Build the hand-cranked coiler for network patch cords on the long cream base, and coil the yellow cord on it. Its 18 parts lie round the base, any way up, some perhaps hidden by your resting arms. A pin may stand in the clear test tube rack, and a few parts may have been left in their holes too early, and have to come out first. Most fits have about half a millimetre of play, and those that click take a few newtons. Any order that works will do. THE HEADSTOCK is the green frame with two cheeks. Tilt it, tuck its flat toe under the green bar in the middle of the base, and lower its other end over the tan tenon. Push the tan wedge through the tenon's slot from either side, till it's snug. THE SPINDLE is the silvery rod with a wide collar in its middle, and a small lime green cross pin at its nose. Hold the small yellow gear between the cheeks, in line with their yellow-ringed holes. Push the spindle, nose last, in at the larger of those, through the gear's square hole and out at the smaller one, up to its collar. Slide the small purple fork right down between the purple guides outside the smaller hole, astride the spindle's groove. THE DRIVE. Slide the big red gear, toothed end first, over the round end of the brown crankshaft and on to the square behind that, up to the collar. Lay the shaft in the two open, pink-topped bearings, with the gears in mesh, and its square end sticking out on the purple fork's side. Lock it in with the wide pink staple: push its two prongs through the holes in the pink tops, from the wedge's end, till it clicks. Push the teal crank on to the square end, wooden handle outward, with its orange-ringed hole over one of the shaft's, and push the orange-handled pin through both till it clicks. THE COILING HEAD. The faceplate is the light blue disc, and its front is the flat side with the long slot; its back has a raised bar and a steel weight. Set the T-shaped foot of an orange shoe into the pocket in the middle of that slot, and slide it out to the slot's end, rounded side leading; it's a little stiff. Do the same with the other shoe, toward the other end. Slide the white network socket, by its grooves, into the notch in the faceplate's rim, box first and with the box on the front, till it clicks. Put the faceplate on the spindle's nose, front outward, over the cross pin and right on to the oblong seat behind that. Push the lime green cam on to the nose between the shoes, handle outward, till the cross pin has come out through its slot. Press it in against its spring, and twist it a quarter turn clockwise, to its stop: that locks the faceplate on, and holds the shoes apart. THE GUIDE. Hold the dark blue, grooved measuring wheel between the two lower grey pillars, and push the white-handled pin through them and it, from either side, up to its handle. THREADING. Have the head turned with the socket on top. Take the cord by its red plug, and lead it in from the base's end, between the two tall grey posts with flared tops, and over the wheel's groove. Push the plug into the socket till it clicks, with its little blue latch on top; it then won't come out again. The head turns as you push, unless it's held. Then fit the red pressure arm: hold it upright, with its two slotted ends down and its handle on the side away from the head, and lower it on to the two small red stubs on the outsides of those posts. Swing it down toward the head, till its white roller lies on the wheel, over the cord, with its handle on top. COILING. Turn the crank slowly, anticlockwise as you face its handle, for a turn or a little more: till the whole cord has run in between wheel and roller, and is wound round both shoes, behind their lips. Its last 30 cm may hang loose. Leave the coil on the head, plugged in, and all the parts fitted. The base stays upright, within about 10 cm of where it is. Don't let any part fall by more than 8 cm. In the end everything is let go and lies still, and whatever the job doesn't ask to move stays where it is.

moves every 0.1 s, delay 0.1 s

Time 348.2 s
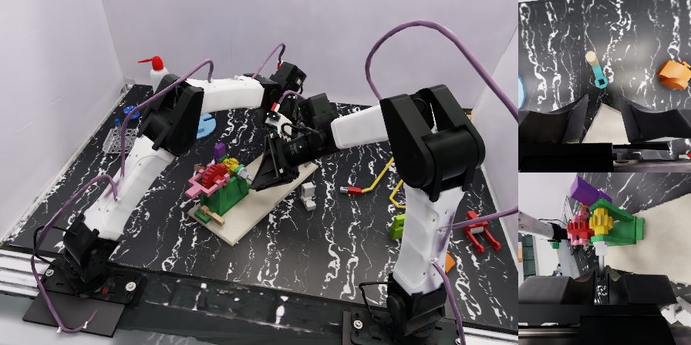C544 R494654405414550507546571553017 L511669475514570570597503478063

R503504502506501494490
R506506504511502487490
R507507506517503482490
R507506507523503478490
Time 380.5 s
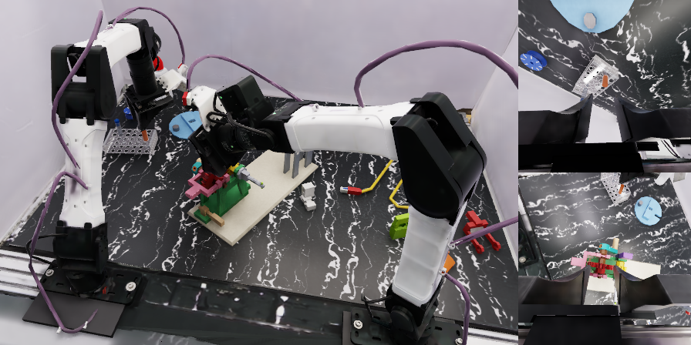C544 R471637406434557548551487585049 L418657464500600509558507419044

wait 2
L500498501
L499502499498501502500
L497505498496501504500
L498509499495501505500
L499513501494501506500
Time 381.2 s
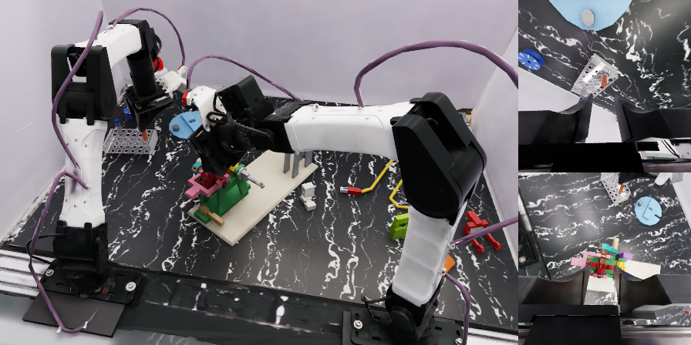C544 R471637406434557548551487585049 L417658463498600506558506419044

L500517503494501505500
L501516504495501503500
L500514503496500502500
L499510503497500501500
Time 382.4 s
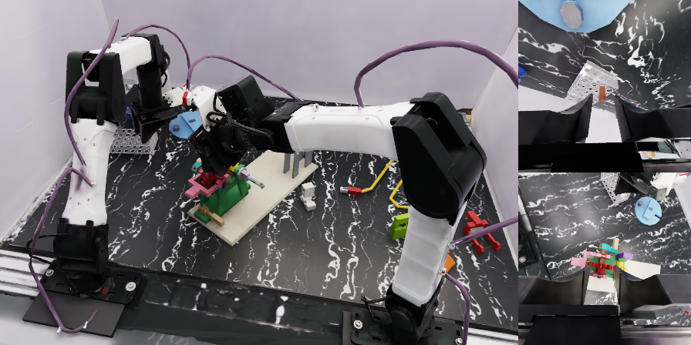C544 R471637406434557548551487585049 L417667462494600497557501418044

L499501504
L499501504
L499501504
hold
hold
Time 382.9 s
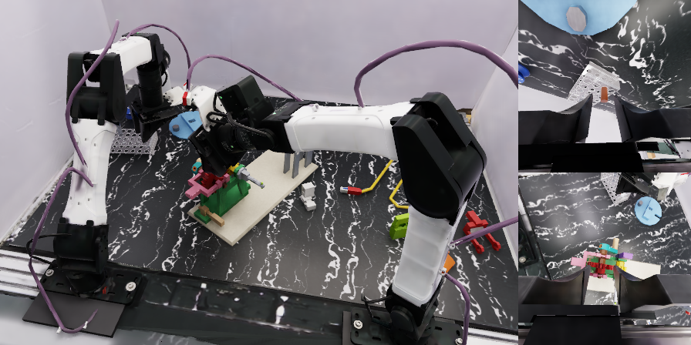C544 R471637406434557548551487585049 L417667464494600497557501418044

hold
hold
hold
L500499500500500500460
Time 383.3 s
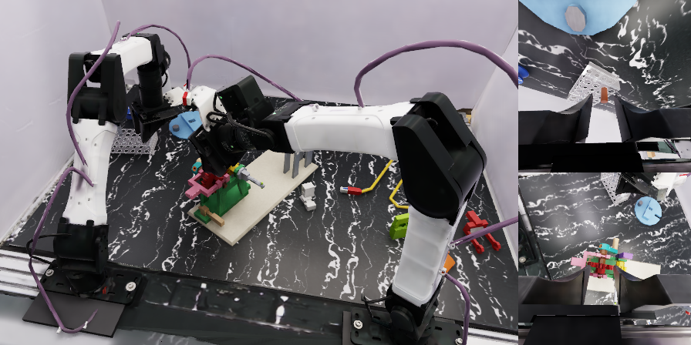C544 R471637406434557548551487585049 L417667463493600497557501418044

L500500500500500500460
L500500500500500500470
L500500500500500500488
L500500500500500500488
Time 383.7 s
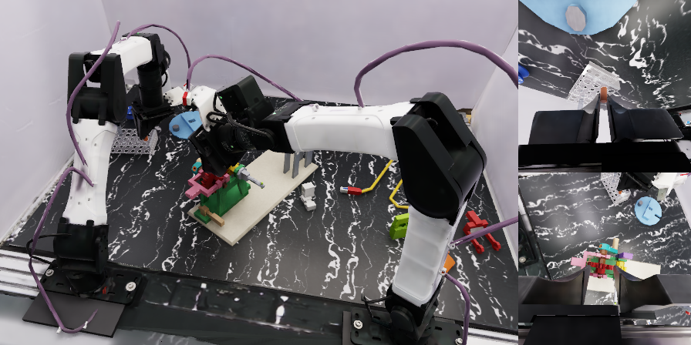C544 R471637406434557548551487585049 L417667463493600497557501418012

L500500500500500500488
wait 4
L501485493496500500490
L503469486493500500490
L504456489496500500490
L505452490498500499490
L507460485502497495490
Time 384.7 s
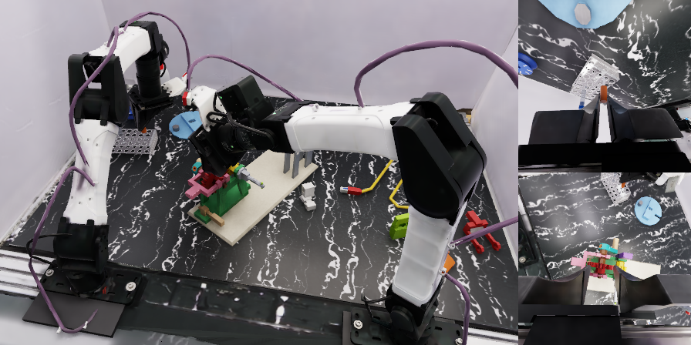C544 R471637406434557548551487585049 L417656464494600498557502418012

L509469480504495491490
L513480470504490485490
L520477473510486479490
L524475477515483476490
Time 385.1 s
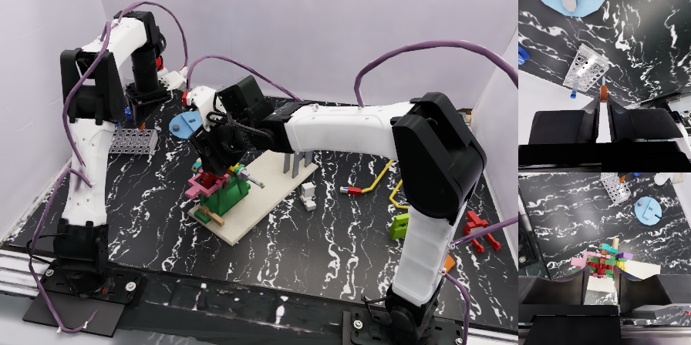C544 R471637406434557548551487585049 L420652455500600495561496421012

L524478479517481474490
L523483480516480473490
L524487480514480473490
L525487482514481473490
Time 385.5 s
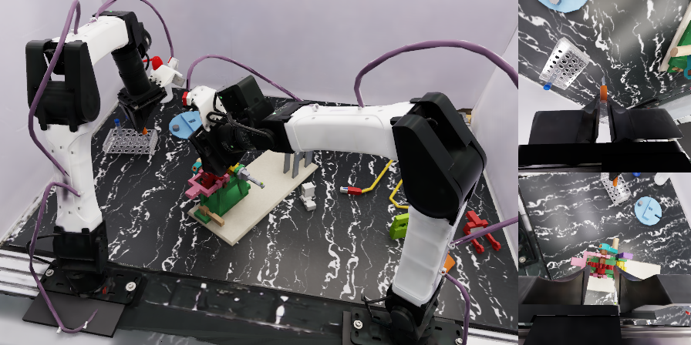C544 R471637406434557548551487585049 L424648444519598506572490432012

L525487482514481473490
L525486481514482473490
L524484482515482473490
L524483482515482472490
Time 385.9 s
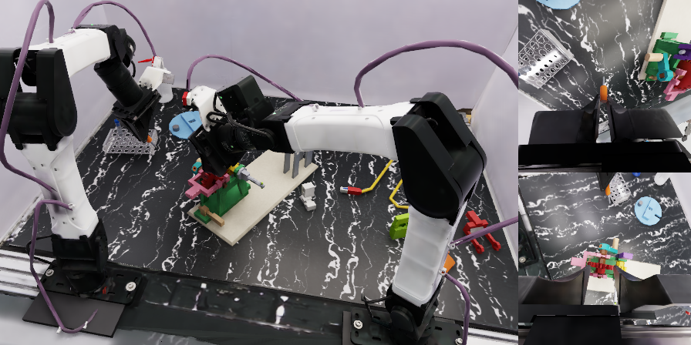C544 R471637406434557548551487585049 L429646434535592519581481444012

L524484482514482472490
L524484482514482472490
L524484482513482473490
L523484481513482473490
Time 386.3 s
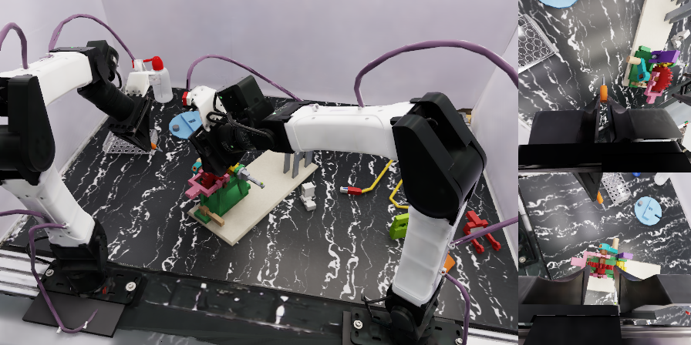C544 R471637406434557548551487585049 L434645424548581535585469457012

L522483481513482473490
L521484480512482473490
L521485479512483474490
L519486480512482474490
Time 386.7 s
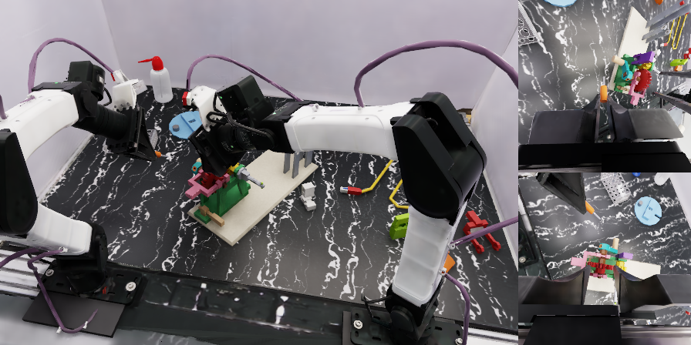C544 R471637406434557548551487585049 L438643415554569549584457468012

L518487481511481475490
L519489483512482476490
L520492487512483479490
L514494496509486484490
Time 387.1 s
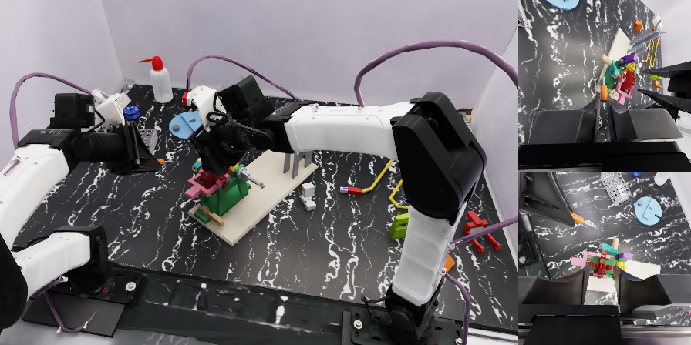C544 R471637406434557548551487585049 L444642405556550567578442478012

L511497502506491489490
L509500507503495493490
L509503505504498495490
L510503503505500496490
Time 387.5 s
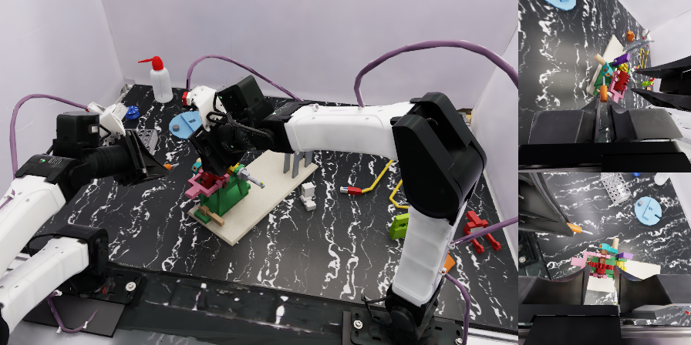C544 R471637406434557548551487585049 L447643403555546570576437482012

L509501504506500497490
L508500504506500497490
L508499504506501497490
L508500504506501497490
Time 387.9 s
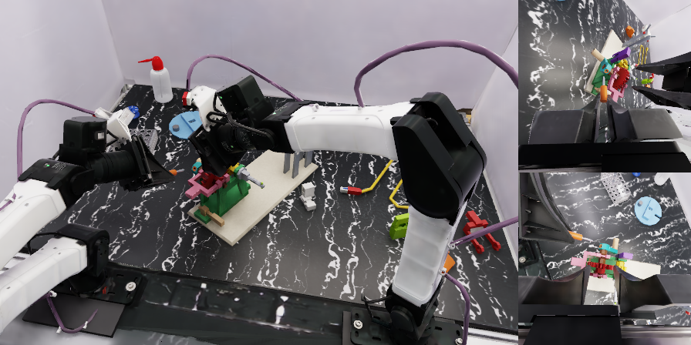C544 R471637406434557548551487585049 L449646402557546568575436481012

L507498505506501497490
L506497505506500497490
L504495506506500497490
L503495507506499497490
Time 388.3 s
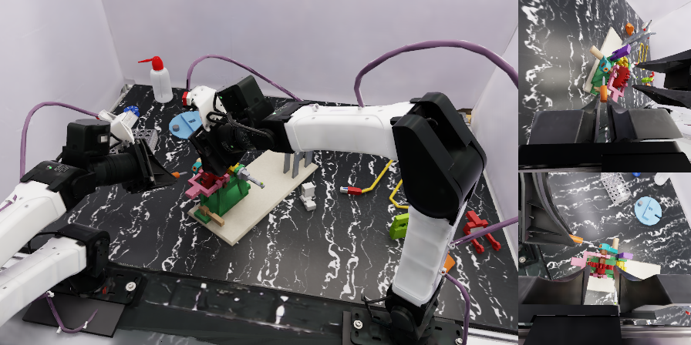C544 R471637406434557548551487585049 L450646401558546567574436480012

L502495507506500497490
L502495506506500497490
L503495505505500498490
L503493505505500498490
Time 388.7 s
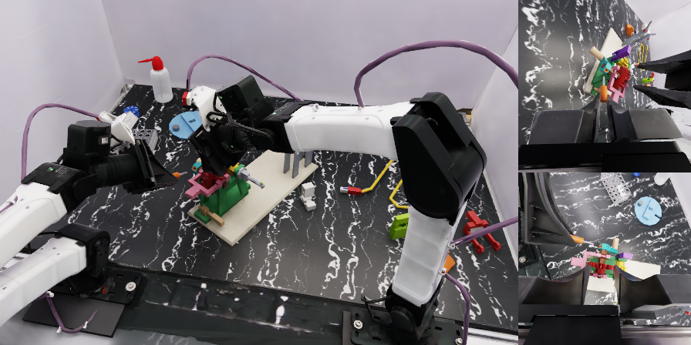C544 R471637406434557548551487585049 L450647402558544568574436479012

L502493504504500498490
L501496503
hold
hold
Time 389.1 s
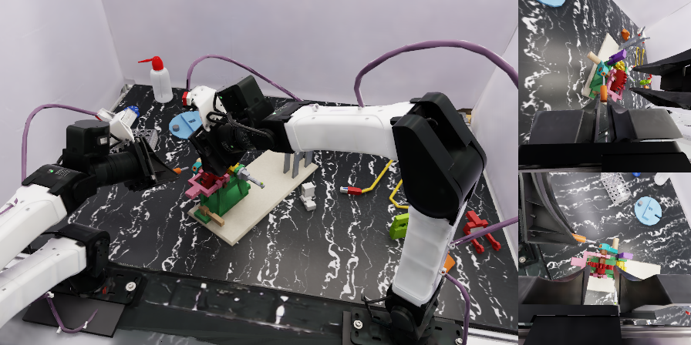C544 R471637406434557548551487585049 L451645403559540570573436476012

L500502499
L500502499
L499502499
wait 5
L500502500497500502490
L501503501494499503490
L502503501492500504490
L503499502492500505490
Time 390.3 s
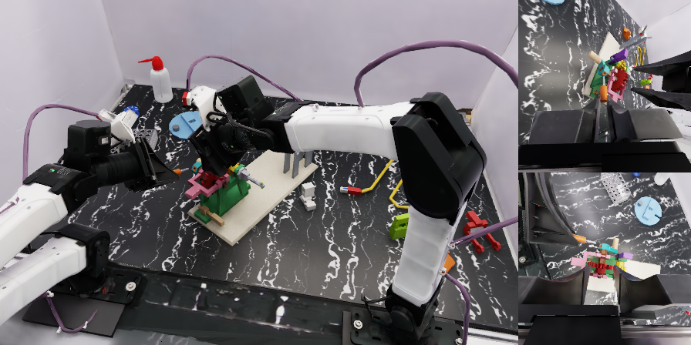C544 R471637406434557548551487585049 L451647403558544569574436479012

L504491504494500504490
L504488505496500504490
L504489505496500504490
L504491504495500504490
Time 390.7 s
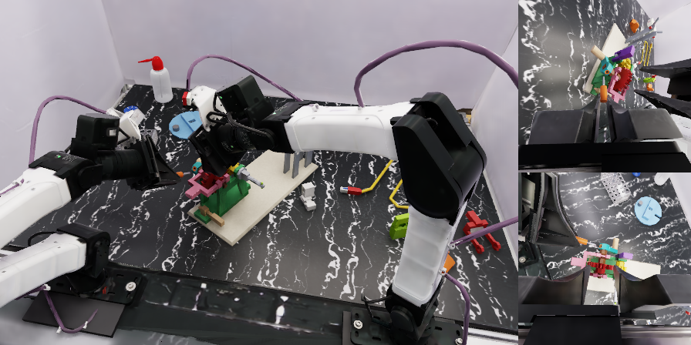C544 R471637406434557548551487585049 L452648403556552564576437484012

L505490505495500504490
L505489506495500504490
L504489505498500503490
L502490503
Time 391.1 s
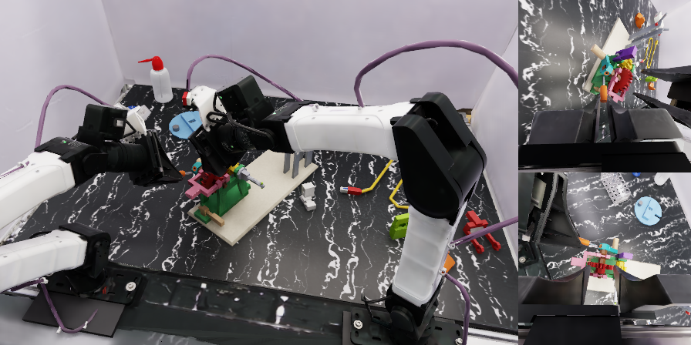C544 R471637406434557548551487585049 L453647404555558560578439487012

L501491502
L501491502
L502491502
L502490502
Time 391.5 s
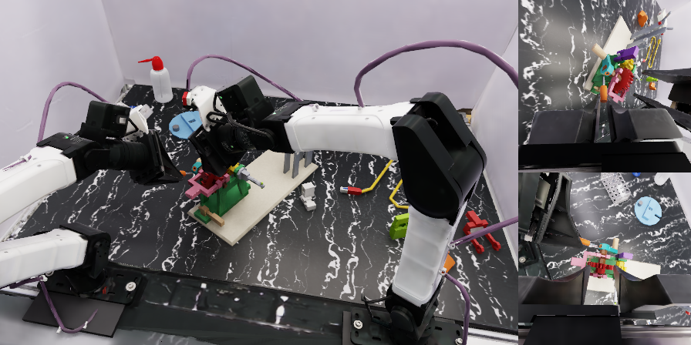C544 R471637406434557548551487585049 L453647405554560559579440488012

L501493502
L500497501
hold
hold
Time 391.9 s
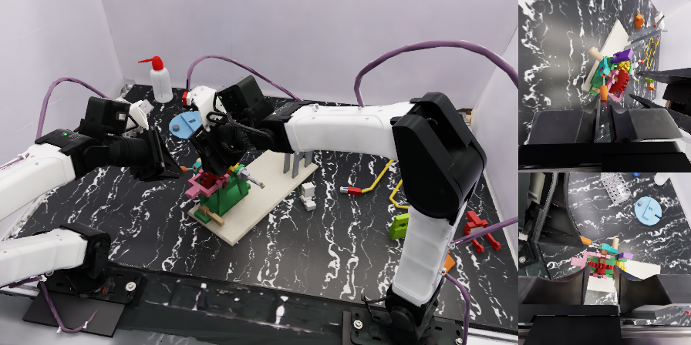C544 R471637406434557548551487585049 L453645405554559560579441487012

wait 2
L502500502498500500490
L503500504497500500490
L504501505496501501490
L504503505496501502490
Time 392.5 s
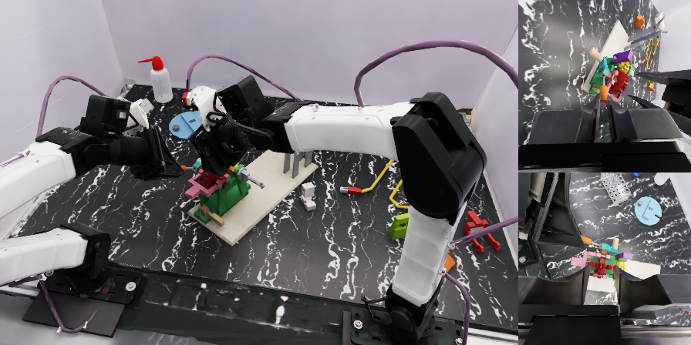C544 R471637406434557548551487585049 L454645406553560559580440489012

L504504505496501502490
L505503505496501502490
L503502503497501501490
L502501502
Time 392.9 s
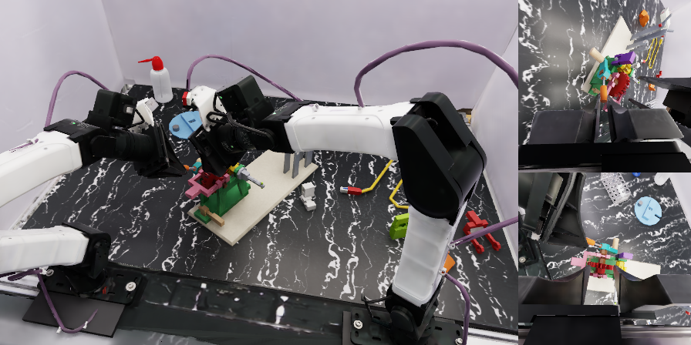C544 R471637406434557548551487585049 L455646407553564556581442491012

hold
hold
hold
L503501505502500499490
L506501509504500498490
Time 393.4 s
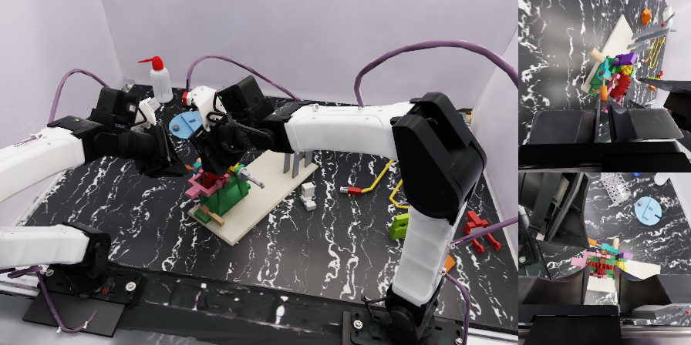C544 R471637406434557548551487585049 L455646408552565555581442491013

L506501510505500498490
L507503511505500497490
L507505511505500497490
L507505511506500497490
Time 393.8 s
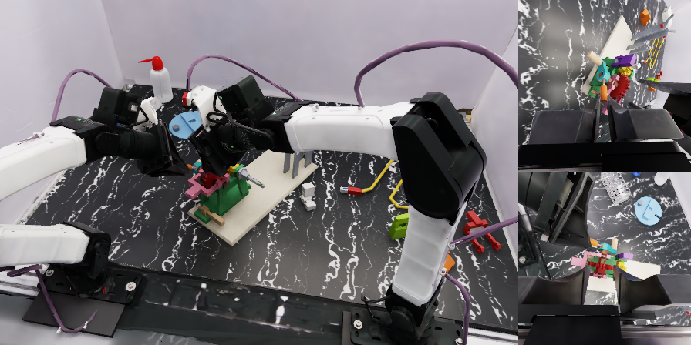C544 R471637406434557548551487585049 L456647409553564555581442491013

L508506511505500497490
L507507510505500497490
L506508508504500498490
L505508506503500498490
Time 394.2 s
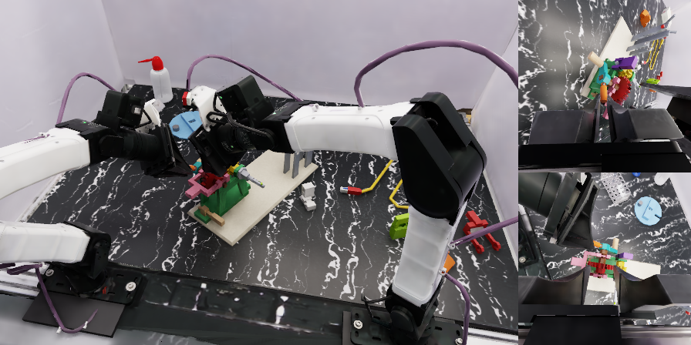C544 R471637406434557548551487585049 L457648410553563556580441490013

L504507505503500499490
L503506504
L502505503
L502504503
